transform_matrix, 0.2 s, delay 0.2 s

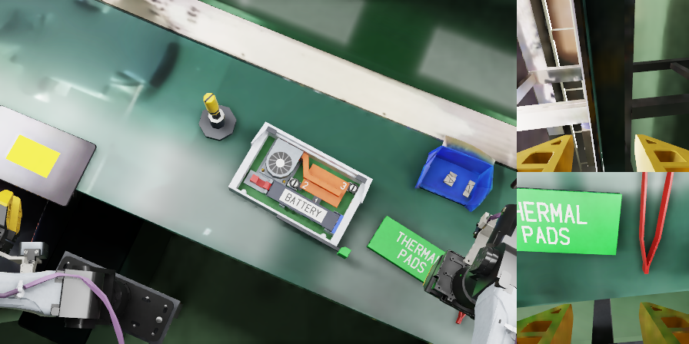R 218 -257 103, 0 0 -100, -10 -99 0, 40. L 80 468 -3, 100 0 -8, -8 6 -99, 36. Camera 57 -7 1064, 22 9 -97, 39 -92 0
right matrix: 0.995 -0.104 -0.002 0.218 -0.104 -0.995 0.000 -0.257 -0.002 0.000 -1.000 0.103; gripper: 0.040
left matrix: -0.005 -0.079 0.997 0.080 -0.998 0.064 0.000 0.468 -0.063 -0.995 -0.079 -0.003; gripper: 0.036

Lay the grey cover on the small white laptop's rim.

right matrix: 0.994 -0.105 -0.002 0.218 -0.105 -0.994 0.000 -0.257 -0.002 0.000 -1.000 0.103
left matrix: 0.003 -0.059 0.998 0.080 -1.000 0.006 0.004 0.467 -0.006 -0.998 -0.059 0.001
